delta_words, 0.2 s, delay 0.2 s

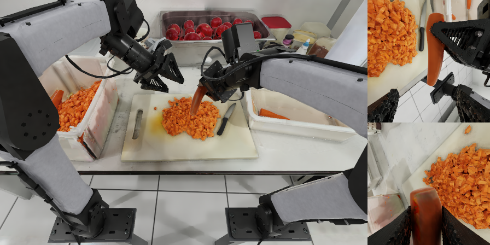R 69 391 439, -40 74 55, 63 65 -42, 33. L -29 339 395, 71 70 -3, 67 -70 -25, 67. Camera 562, 1 79 61, 100 -1 0

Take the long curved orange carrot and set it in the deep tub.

R left 15 up 30 away 16 tipaway 8 ccw 3 tipleft 3 close 33 L right 22 down 8 away 9 tipnear 1 tipright 4 open 1
